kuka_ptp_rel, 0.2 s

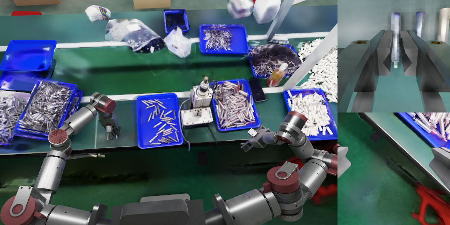R joints 136 -27 -87 -122 84 129 12, 319 -462 203, 31 2 -95, 62 -76 18, 82. L joints 11 80 6 -32 -103 78 147, 466 255 23, -16 -6 -99, 5 100 -7, 9. Camera -16 -35 1322, 42 -3 -91, -8 -100 -1

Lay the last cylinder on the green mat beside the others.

L: PTP_REL {A1 -0.02, A2 0.29, A3 -0.01, A4 0.78, A5 -0.22, A6 0.17, A7 0.37}
L: GRIP(24.3)
